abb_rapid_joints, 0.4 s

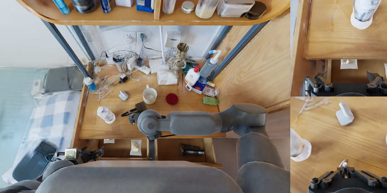R joints -17 58 -60 119 108 -19 69, 305 62 64, 30 31 -90, 44 -89 -15, 8. L joints 131 -27 -28 -141 -68 20 -50, 130 258 73, 37 0 -93, 1 -100 0, 89. Camera 113 -7 834, 38 0 -93, 1 -100 0
T_ROB_R: MoveAbsJ [-17.4,58.2,-59.9,118.7,107.8,-19.3,69.0], vmax, fine, tool0;
T_ROB_R: g_MoveTo 8.2;
T_ROB_L: MoveAbsJ [130.6,-27.2,-27.6,-141.5,-68.5,19.9,-50.1], vmax, fine, tool0;
T_ROB_L: g_MoveTo 88.9;

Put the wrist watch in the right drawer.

T_ROB_R: MoveAbsJ [-17.3,58.1,-59.8,119.0,107.7,-19.0,69.1], vmax, fine, tool0;
T_ROB_R: g_MoveTo 1.3;
T_ROB_L: g_MoveTo 89.4;
